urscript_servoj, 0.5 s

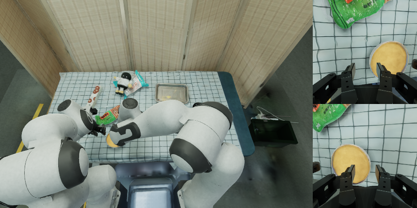R joints 41 7 10 -142 20 158 -14, 317 154 113, -1 23 -97, 3 -97 -23, 40. L joints 16 -18 -3 -168 -24 145 -14, 312 295 112, 0 -23 -97, 4 -97 23, 42. Camera -110 -26 1099, 54 -1 -84, -1 -100 1
servoj([0.7166, 0.1279, 0.1738, -2.4837, 0.3532, 2.7619, -0.2499]) # right
rq_move(135) # right
servoj([0.2857, -0.3190, -0.0561, -2.9349, -0.4215, 2.5239, -0.2366]) # left
rq_move(130) # left

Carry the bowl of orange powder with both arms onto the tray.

servoj([0.7202, 0.1514, 0.1851, -2.5156, 0.3887, 2.8182, -0.2770]) # right
servoj([0.2342, -0.2846, -0.0629, -2.9703, -0.4859, 2.5986, -0.2204]) # left
